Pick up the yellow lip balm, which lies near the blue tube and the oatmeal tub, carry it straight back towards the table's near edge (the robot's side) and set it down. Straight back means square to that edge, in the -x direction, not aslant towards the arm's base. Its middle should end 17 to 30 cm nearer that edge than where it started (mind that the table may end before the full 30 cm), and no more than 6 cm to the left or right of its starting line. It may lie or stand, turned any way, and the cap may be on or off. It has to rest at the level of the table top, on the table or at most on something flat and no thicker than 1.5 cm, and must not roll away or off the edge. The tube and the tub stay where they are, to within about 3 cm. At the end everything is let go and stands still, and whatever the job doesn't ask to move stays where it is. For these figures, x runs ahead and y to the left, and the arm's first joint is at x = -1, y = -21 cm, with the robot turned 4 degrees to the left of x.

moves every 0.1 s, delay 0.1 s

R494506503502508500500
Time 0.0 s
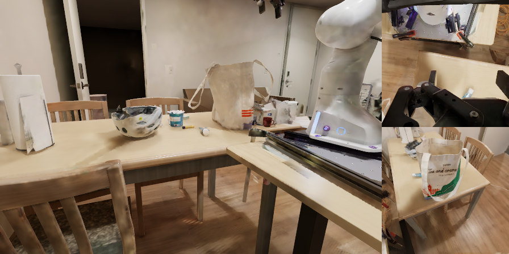C515 R575446447509597477413497451088e638393367

R488512506504516501500
R476524511506523501493
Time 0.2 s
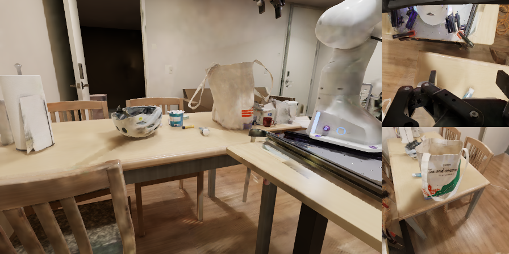C515 R575447447509597478412498453088e637393367

R467534515506527502493
R458545519506529502492
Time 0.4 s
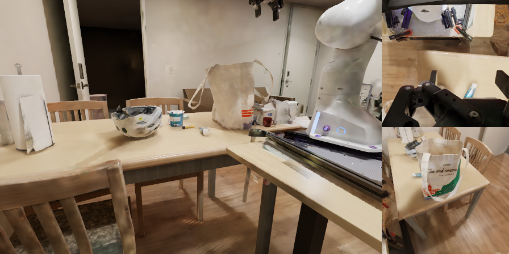C515 R573448448507598479408498460086e637393367

R452552523506530501500
R448557526506530501494
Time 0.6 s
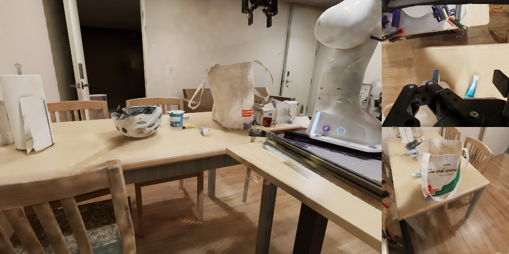C515 R565456451503598483403498475079e634393367

R447558527506530501500
R446558528506530501494
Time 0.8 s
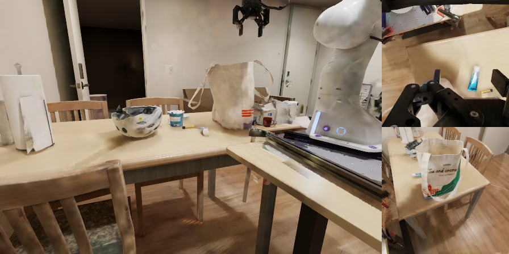C515 R558464455500599486401499489076e630391369

R447557528505530502500
R446556528505530502494
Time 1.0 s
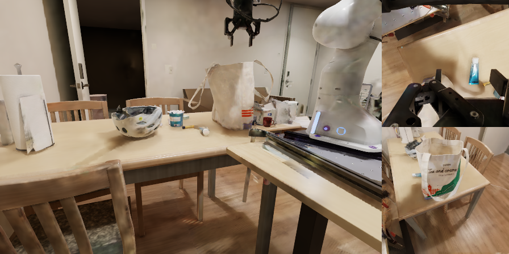C515 R550473459498599490400498503073e625389372

R446556528505530502500
R445556528505530502493
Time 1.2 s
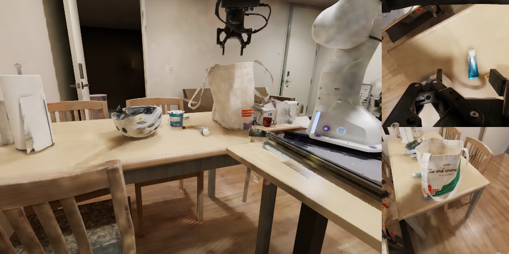C515 R542481463496600494402497517069e620387377

R444557528505530502500
R443557528504529502494
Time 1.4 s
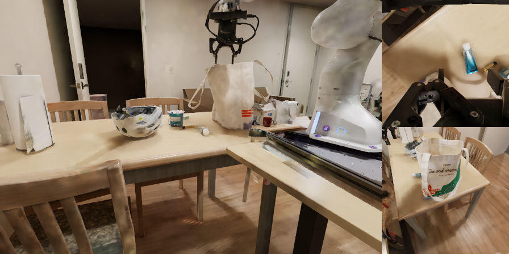C515 R535490466495600498405496531066e615385384

R443556530504529502500
R442556532504528502494
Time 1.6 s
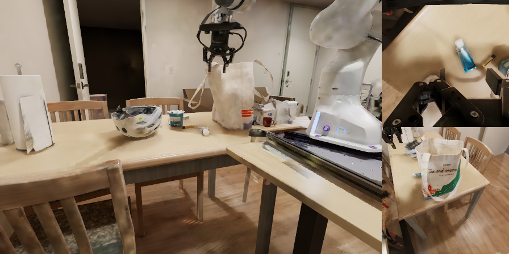C515 R528498470494600503411494545062e609384392

R442556533504528503500
R454542525501521504500
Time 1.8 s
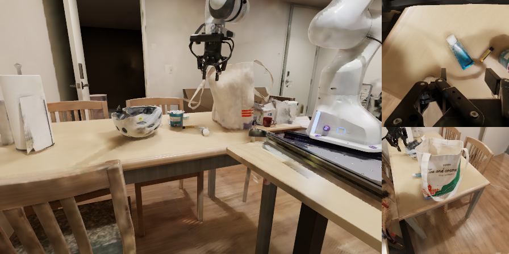C515 R521506474496600508417492556059e605384403

R454545526500521505500
R454548530501523505500
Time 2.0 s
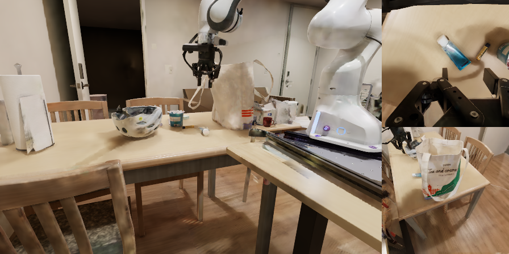C515 R517512476496599511422490562057e603385414

R454556535504526504494
R453566536503528504494
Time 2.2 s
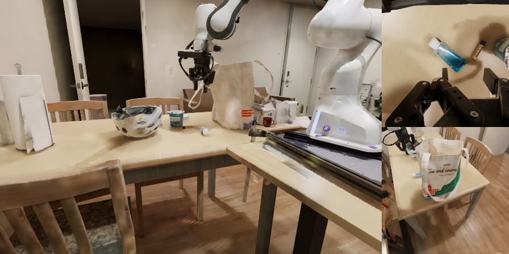C515 R511519481496599514431487572057e600389428

R459567535504529503500
R464563535504529503500
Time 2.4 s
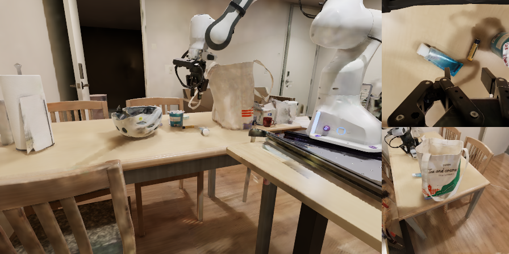C515 R506528486497599516442485580051e595394438

R471552532504523503500
R475541529504517502500
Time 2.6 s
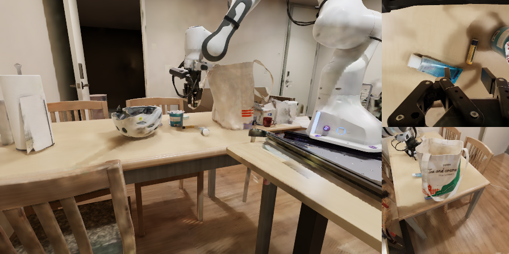C515 R503536489498598518451484586051e590399444

R481528524504510502500e469524507
R485519520503506502500e474517499
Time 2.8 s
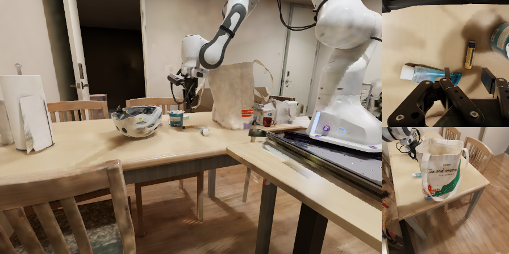C515 R500543492500598519460483590051e585405449

R488510514503503501500
R491503507
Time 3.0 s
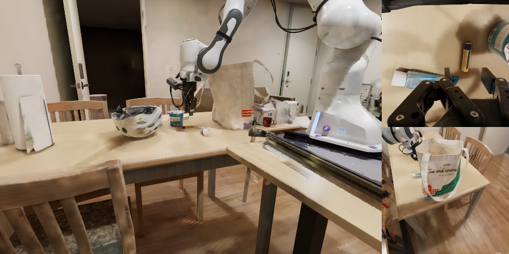C515 R498548496500598521463481591051e580408449

R493499504
R495498503
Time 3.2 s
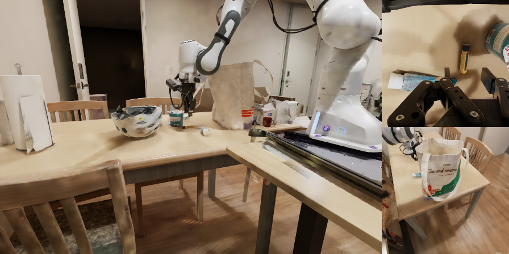C515 R498548497500598522463480591051e579409449

R496499503
R497499502
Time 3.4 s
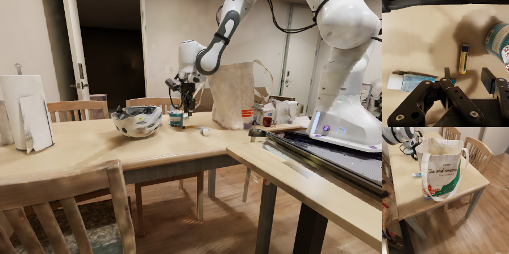C515 R497548497500598522463480591051e578409448

R496499502
R497500500
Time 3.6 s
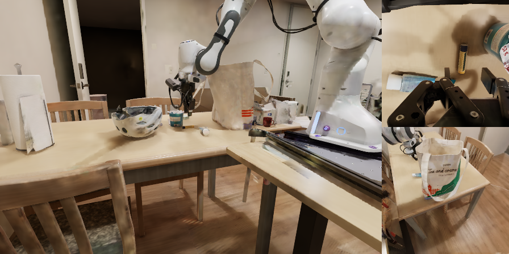C515 R497548498500598522464480591051e578409448

hold
hold
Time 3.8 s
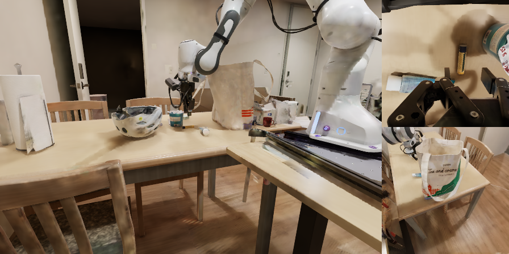C515 R497548498500598522465479591051e578409448

hold
hold
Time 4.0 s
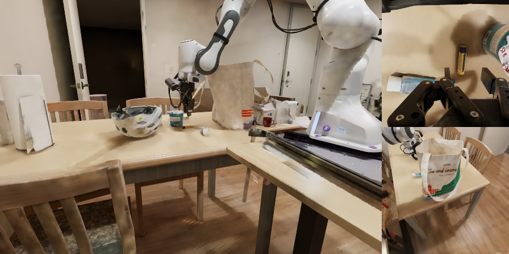C515 R496548497500598522465479591051e578409448

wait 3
R504511509500503500484
R508522516501505499484
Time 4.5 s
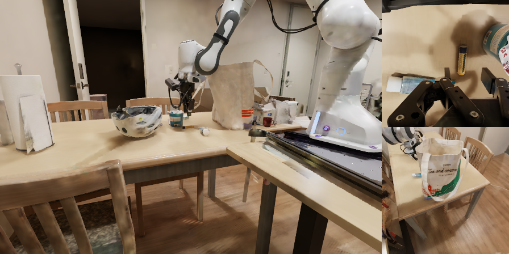C515 R496548498500598522465479591050e578409448

R507522516501505499487
R505528515502505499500e479517498
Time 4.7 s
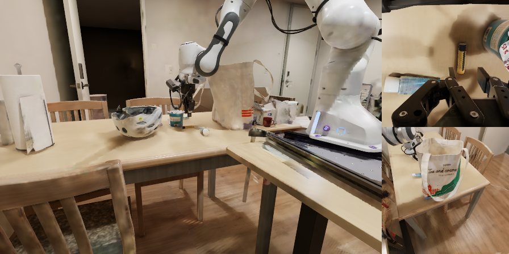C515 R498550500501598522468480592037e577410449

R502527513502504499500e475517494
R500526510503504498500
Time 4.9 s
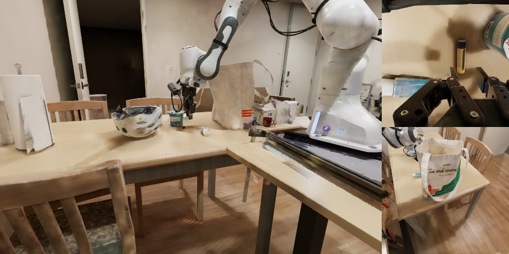C515 R499555502502598522471479593035e575413450

R498520506502503498500
R498517506
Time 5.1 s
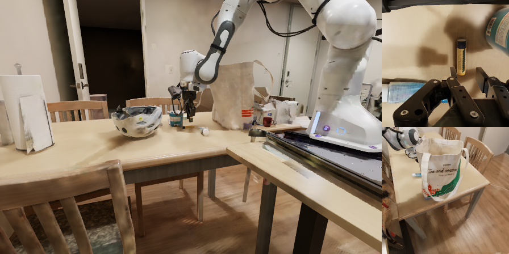C515 R500558503503597523472478594035e571415448

R499515506e484511493
R500513506e484509491
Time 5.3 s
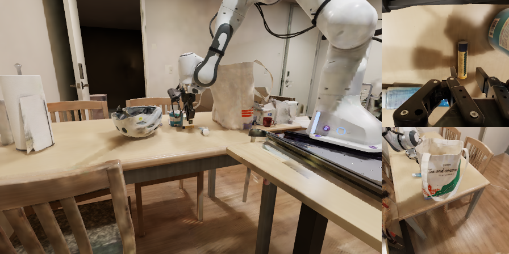C515 R500560504504597524473478594035e569417448

R500512505
R499511502
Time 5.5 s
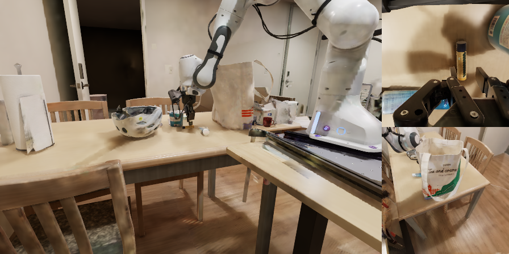C515 R500563505504597524475478594035e567418447

R500510502
R501510504e489508493
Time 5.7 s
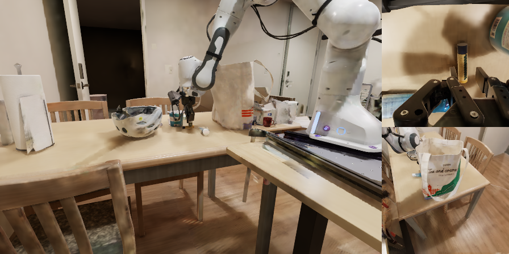C515 R499564505504597524475477594035e565419446

R501509504e488507491
R500506502500497499500
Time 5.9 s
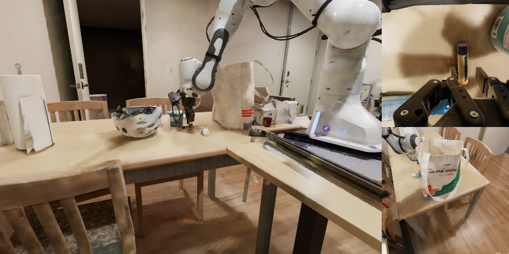C515 R500566506504597524476478594035e564420445

R499503499500497499500
R500502499500497499500
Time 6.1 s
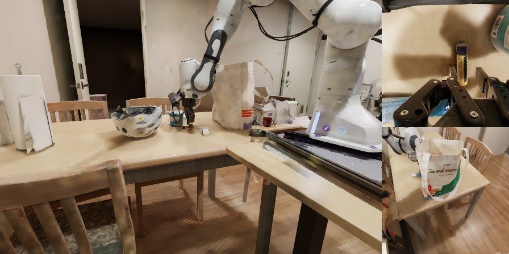C515 R500566506504597524476477594035e562421444

hold
R502501501
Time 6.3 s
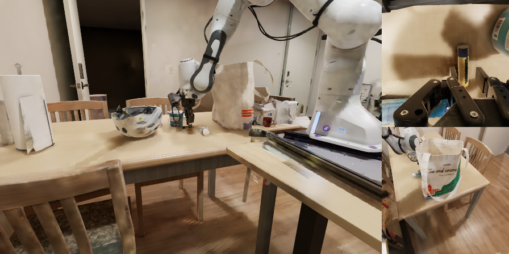C515 R499567506504597525475477594035e562421443

hold
hold
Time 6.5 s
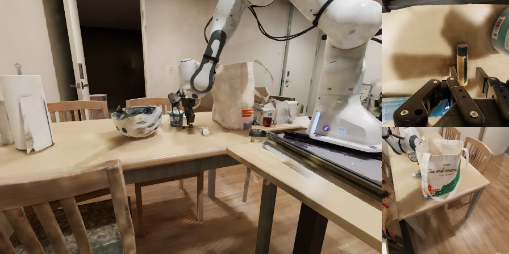C515 R500567506504597525474477594035e562421443

hold
hold
